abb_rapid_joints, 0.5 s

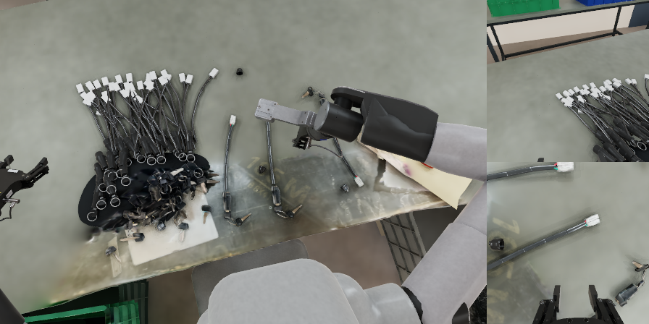R joints 95 57 -103 -113 82 68 -6, 425 -187 81, 29 6 -95, 80 -56 21, 37. L joints 2 50 -33 -104 -16 58 -59, 467 441 201, 76 -28 -59, -35 -94 0, 70. Camera 119 39 997, 28 -7 -96, -25 -97 0
T_ROB_R: MoveAbsJ [95.2,57.1,-103.0,-113.0,82.3,68.2,-5.8], vmax, fine, tool0;
T_ROB_R: g_MoveTo 36.8;
T_ROB_L: MoveAbsJ [1.6,50.0,-33.1,-103.9,-15.8,58.3,-58.6], vmax, fine, tool0;
T_ROB_L: g_MoveTo 70.4;

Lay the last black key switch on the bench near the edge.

T_ROB_R: MoveAbsJ [96.4,59.7,-105.6,-107.4,112.8,61.2,-32.4], vmax, fine, tool0;
T_ROB_R: g_MoveTo 37.0;
